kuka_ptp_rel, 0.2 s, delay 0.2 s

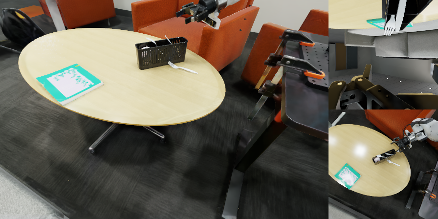R joints -17 59 -21 -99 101 95 -155, 630 -159 206, 62 72 -31, -76 65 -2, 88. Camera 332 595 442, 30 -63 -72, -89 -46 2

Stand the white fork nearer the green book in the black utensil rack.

PTP_REL {A1 0.15, A2 -0.01, A3 -0.21, A4 -0.02, A5 0.09, A6 -0.14, A7 0.06}
GRIP(88.0)
